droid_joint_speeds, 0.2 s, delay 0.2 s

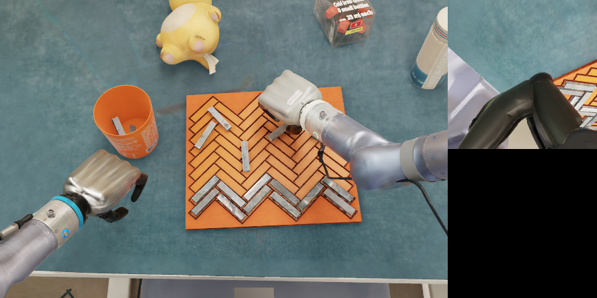R joints 67 -99 9 -70 -40 36 -50, 457 -39 31, -19 17 -97, 66 75 0, 20, tips -30 98 105, -50 120 129, -52 80 88, -62 79 67, -76 79 55. L joints -18 -69 -9 -122 61 50 58, 265 219 87, -18 -29 -94, 86 -51 0, 17, tips 16 97 108, 39 118 131, 41 76 89, 54 80 72, 68 78 57. Camera -3 -3 862, 44 8 -90, 5 -100 -6

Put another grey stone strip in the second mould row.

[-0.02, -0.10, 0.00, 0.13, -0.07, -0.02, 0.05, 0.82, 0.000, 0.000, 0.000, 0.000, 0.000, 0.000, 0.000, 0.000, 0.000, 0.000, 0.000, 0.000, 0.000, 0.000, 0.000, 0.00, 0.00, 0.00, 0.00, 0.00, 0.00, 0.00, 0.79, 0.000, 0.000, 0.000, 0.000, 0.000, 0.000, 0.000, 0.000, 0.000, 0.000, 0.000, 0.000, 0.000, 0.000, 0.000]
